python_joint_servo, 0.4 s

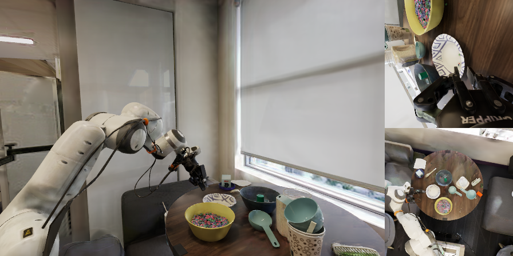R joints 19 33 22 -83 -53 86 37, 610 217 70, 18 -71 -68, -18 66 -73, 25. Camera 171 -556 418, 44 89 -7, 90 -44 -2
arm.servo_j([0.338, 0.570, 0.390, -1.450, -0.933, 1.496, 0.650])
arm.gripper.move(0.025)

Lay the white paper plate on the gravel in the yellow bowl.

arm.servo_j([0.306, 0.568, 0.369, -1.526, -0.941, 1.582, 0.682])
